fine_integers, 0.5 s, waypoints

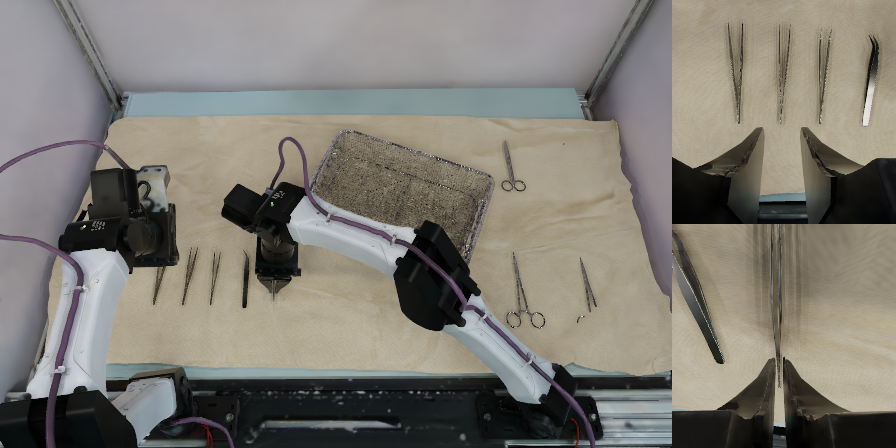R 235 154 33, 11 15 -98, 2 -99 -15, 5. L 245 330 139, 54 -1 -84, 1 -100 2, 25. Camera -174 27 934, 52 1 -86, 0 -100 -1
23526,15400,3261,-29840,-188,-1679,500,24527,32983,13919,30005,315,8752,2513

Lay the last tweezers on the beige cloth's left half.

24607,15764,1857,-30002,163,-2410,2066,24529,32984,13925,30010,300,8743,2636
